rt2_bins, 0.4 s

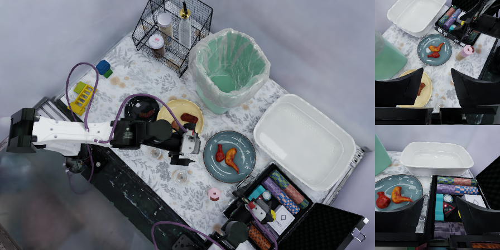R 327 -319 89, 98 -8 -16, -7 -99 11, 91. L 285 -42 193, 46 -76 -46, -86 -51 -2, 76. Camera 188 -95 963, 18 16 -97, 66 -75 0

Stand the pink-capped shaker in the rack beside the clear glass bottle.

0 128 128 128 128 128 128 2 111 94 127 129 131 118 42
